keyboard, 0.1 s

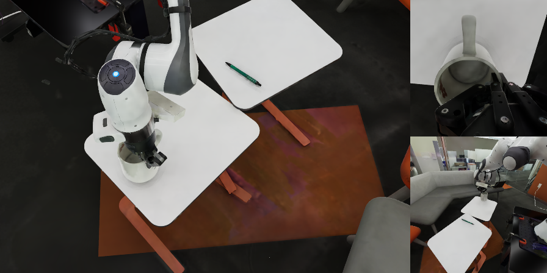R -146 961 418, 5 100 -6, 79 -7 -61, 6. Camera 1076, 0 89 45, 100 0 0

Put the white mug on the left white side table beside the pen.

> x6
